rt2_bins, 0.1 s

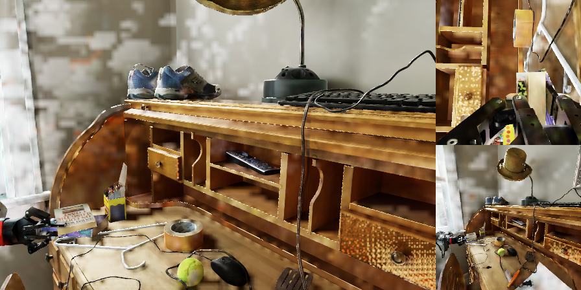R 602 193 50, 74 -67 -1, -1 0 -100, 20. Camera 236 -655 453, 78 59 -18, 61 -80 1

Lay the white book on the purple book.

0 128 128 128 128 128 128 239
